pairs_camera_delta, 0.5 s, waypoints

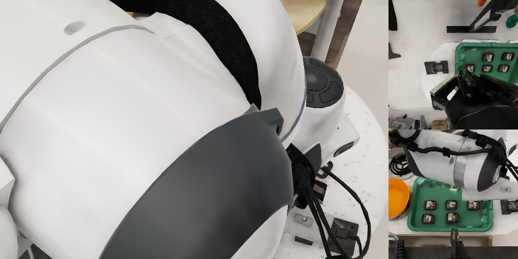R 120 107 939, 0 46 89, -95 -28 15, 19. Camera 954, 0 -48 -88

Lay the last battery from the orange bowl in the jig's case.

position x=+84 y=+42 z=+22 rotation rx=-1.5 ry=-1.2 rz=-0.8 grip=-10
